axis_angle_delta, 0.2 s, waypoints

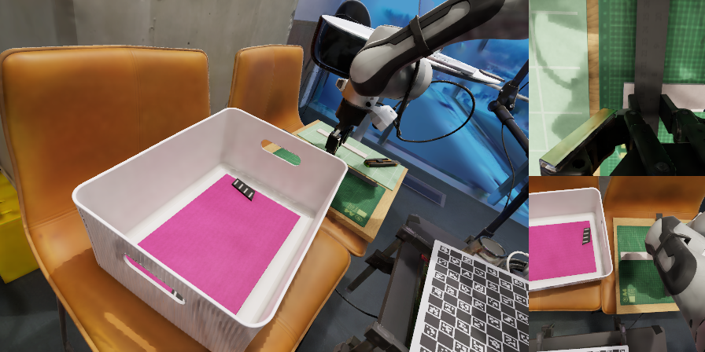R 611 -288 53, -1 3 -100, -4 100 3, 26. Camera 455 442 440, 33 -73 -60, -77 -57 27

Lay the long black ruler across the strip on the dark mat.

position: -0.5 1.0 0.3; rotation: -0.28 -0.25 -0.93 1.5; gripper: 0.0
